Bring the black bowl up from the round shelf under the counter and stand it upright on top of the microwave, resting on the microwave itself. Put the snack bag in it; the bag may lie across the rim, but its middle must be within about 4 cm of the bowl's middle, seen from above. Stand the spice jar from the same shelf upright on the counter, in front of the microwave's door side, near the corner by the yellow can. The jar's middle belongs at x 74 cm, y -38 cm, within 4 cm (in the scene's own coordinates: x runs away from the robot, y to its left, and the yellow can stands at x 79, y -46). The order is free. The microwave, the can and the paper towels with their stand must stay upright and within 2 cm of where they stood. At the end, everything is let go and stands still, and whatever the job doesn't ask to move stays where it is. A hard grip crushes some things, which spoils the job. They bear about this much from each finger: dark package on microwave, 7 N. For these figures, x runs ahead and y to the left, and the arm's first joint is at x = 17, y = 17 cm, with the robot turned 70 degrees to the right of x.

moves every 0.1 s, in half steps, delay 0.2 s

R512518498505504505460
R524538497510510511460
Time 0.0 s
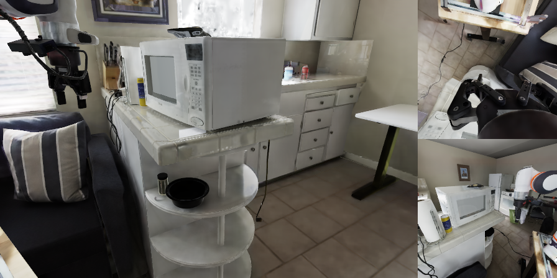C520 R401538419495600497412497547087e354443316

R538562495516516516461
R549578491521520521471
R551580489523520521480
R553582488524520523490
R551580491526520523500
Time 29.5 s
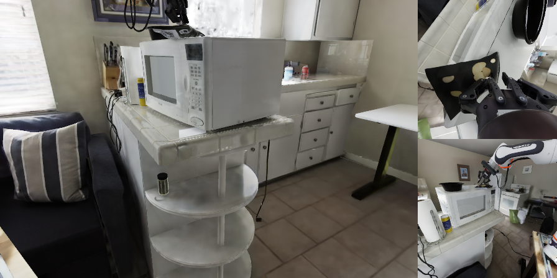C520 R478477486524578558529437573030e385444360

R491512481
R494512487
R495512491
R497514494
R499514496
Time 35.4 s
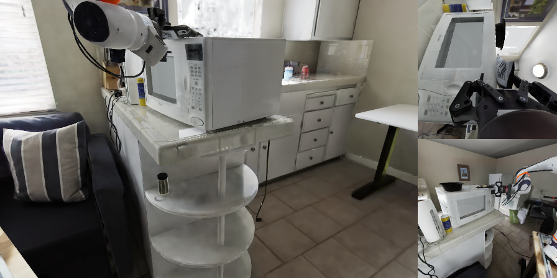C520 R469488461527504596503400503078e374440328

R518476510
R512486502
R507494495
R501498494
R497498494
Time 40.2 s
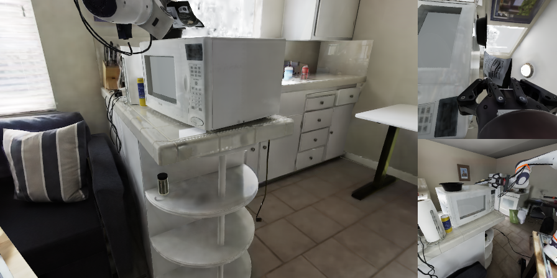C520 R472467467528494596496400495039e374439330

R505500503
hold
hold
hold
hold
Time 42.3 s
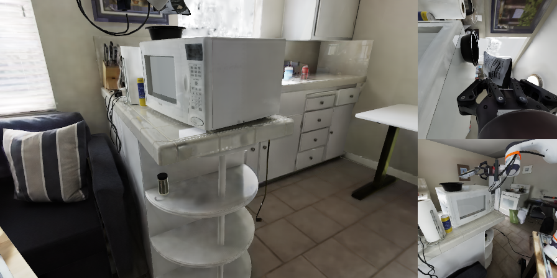C520 R461450497515502599501400502039e378440349

R482504585492492497500
R483506589492492499500
R484506583494492499500
R484506587494492499500
R483506591492490497500
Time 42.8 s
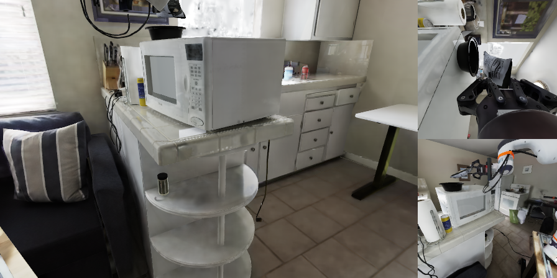C520 R456451512509506599502400506039e380443360

R484506583493492497500
R484520583488490498500
R484534583482490499500
R490548568469492498500
R494556555460494500500
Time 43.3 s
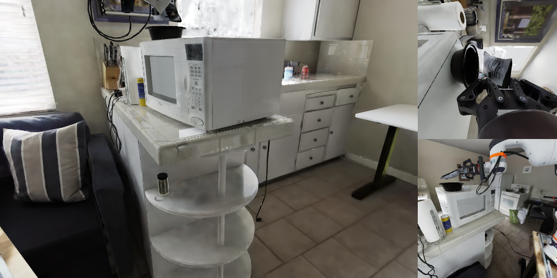C520 R452453528504512599502401512039e382448372

R497556537453496499519
R501554524449496499519
R504544514446496502515
R507538509444498502506
R509532507444498502500
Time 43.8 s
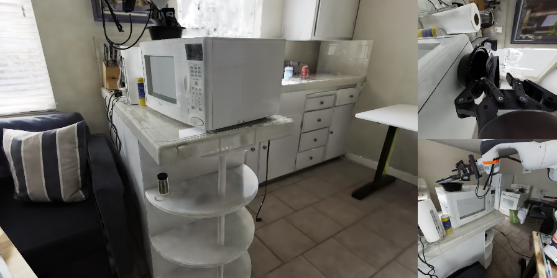C520 R450461536503535594501406535055e383453381

R511530506445500500500
R512526496457500498500
R514522486469500498500
R516518469479500497500
R516512455484500498500
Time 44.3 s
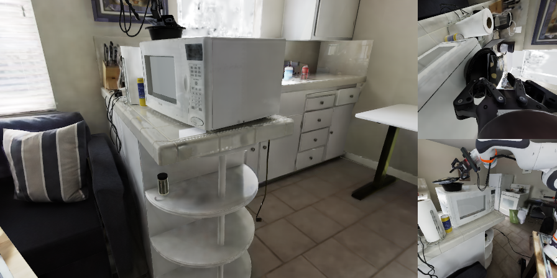C520 R448463537501559581502419559058e385459388

R513510439488500500500
R505508426488498502500
R500512413488498502500
R494514406488496502500
R490516400488496502500
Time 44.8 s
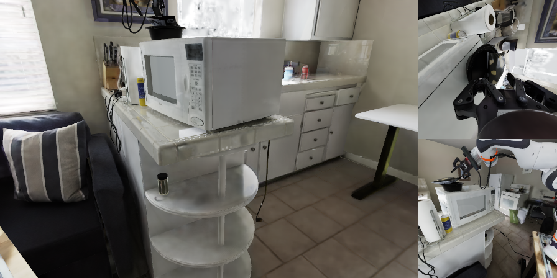C520 R451461533503561579502421561058e386458387

R488518403490494499500
R489520409492494499500
R490524419492494499500
R492526428492494499500
R491528439492494497500
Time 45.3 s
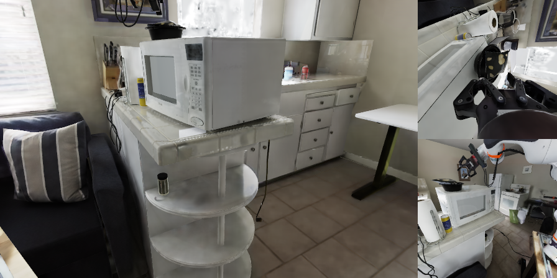C520 R451458521503562578503422562058e383451377

R492526447493494497500
R493526451493494497500
R495524450493496497500
R497524450493496497500
R495522454493496497500
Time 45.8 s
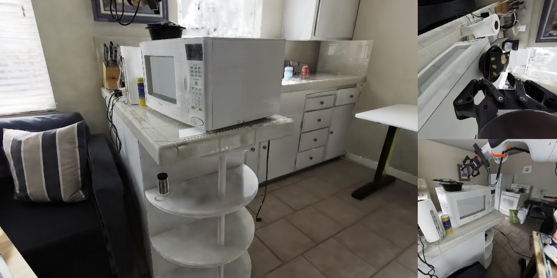C520 R451458516502562578504422562058e382448372

R496522460493494497500
R495524466493494497500
R498526470493494497500
R496526472493494497500
R496524474493494497500
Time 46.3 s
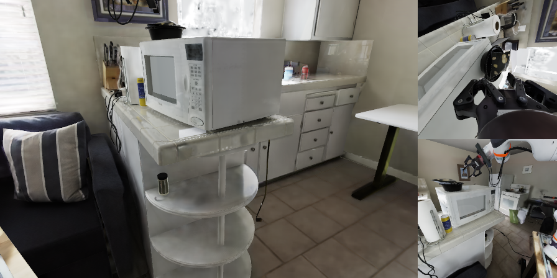C520 R450458513502562578504422562058e381446369

R497520476493496497500
R497514482
R496508488
R497504494
hold
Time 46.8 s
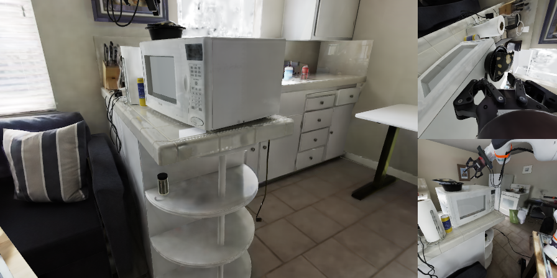C520 R450461510502564576501424564058e381445367

hold
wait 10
R503498504
R503498504
R503498504
R503500504
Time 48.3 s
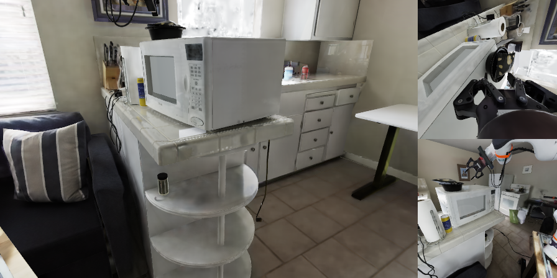C520 R450461510501565576501424565058e381445366

hold
hold
hold
hold
hold
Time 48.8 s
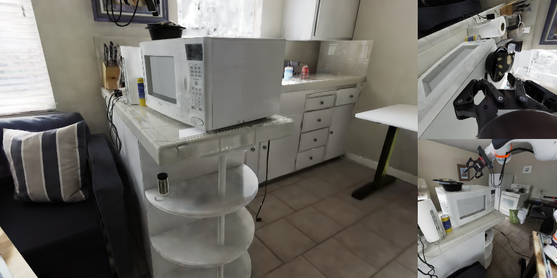C520 R450461510501565576501424565058e381445366

hold
R491516483501498510500
R481534468501494518500
R469554452502490526500
R459566437503488532500
R451570428503484534500
R453552438504486526500
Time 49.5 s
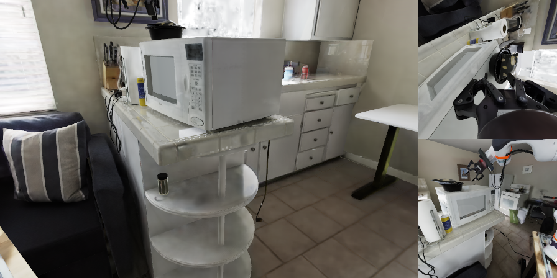C520 R449466508496566575506425566058e381445365

R451552438506484525500
R447556439506484527500
R446566435507484531500
R458554446508486525500
R460556445508488525510
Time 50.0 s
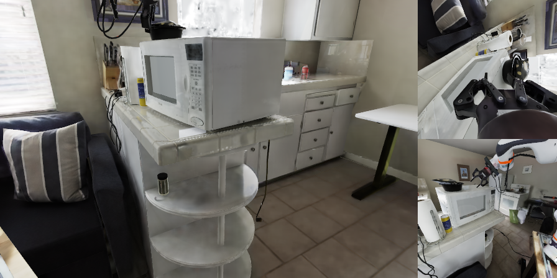C520 R443479498477565573515429568058e381443359

R455560444508488527510
R453568440508488529507
R460554449507492523500
R464556449509500521500
R462560449511506521500
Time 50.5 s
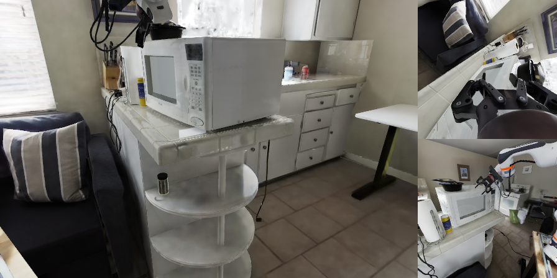C520 R439490491464560571522431569068e382442355

R458568446513510522500
R467558450513512518500
R469564452512516516500
R471568452512518516500
R468578448513520518500
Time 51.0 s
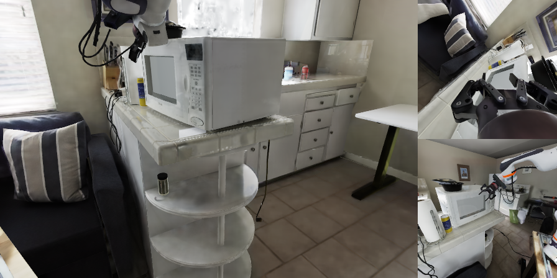C520 R434502484458553573533434567068e381441351

R473566453510516515500
R475570453510518513500
R479574455508518515500
R477582453509520517500
R482570456508518513500
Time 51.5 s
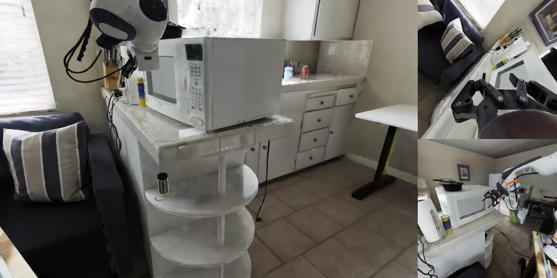C520 R430515478458545579546436561068e381441347

R483574456508520513500
R483580456506520513500
R483590454506522515500
R486578460504518512500
R486584460504518514500
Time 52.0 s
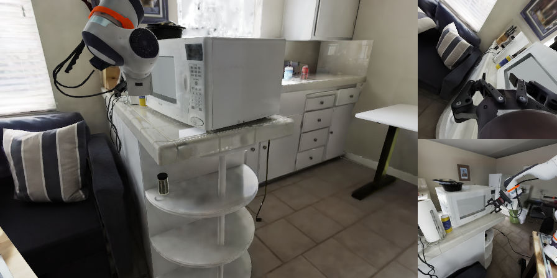C520 R426527472460537584559440554068e381441347

R484586460504518516500
R482594456507518517500
R484582460506514515500
R486584458506516515500
R486586458504518516500
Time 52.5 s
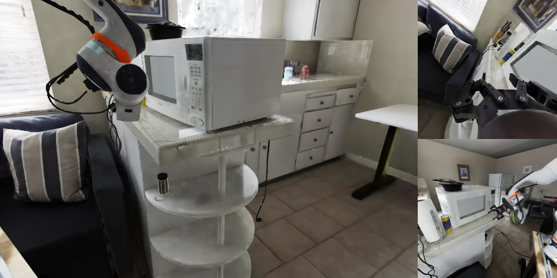C520 R424542467464530588570447547068e382441350

R483594456505518518500
R484580460504516514500
R484584460504516516500
R486588458504518516500
R483596454505520518500
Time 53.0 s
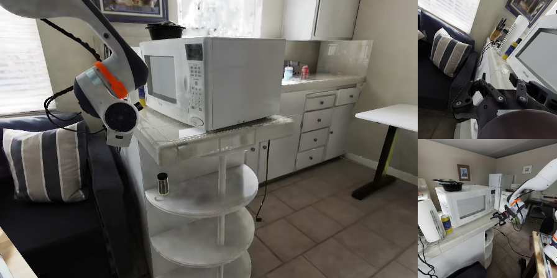C520 R421555462468524592580454540068e385444359

R486586458502516514500
R486590458502516514500
R484592460502518516500
R482598458503520518500
R482588462502516514500
